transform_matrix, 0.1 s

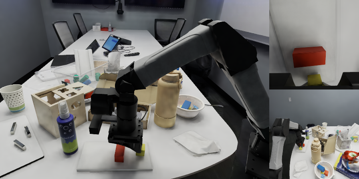R 329 200 46, 9 -10 -99, 52 -84 14, 28. Camera 111 554 458, 51 -74 -44, -82 -58 3
matrix: 0.846 0.525 0.094 0.329 0.533 -0.840 -0.104 0.200 0.024 0.138 -0.990 0.046; gripper: 0.028

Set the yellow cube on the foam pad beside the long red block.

matrix: 0.846 0.526 0.084 0.327 0.532 -0.842 -0.090 0.200 0.023 0.121 -0.992 0.037; gripper: 0.021
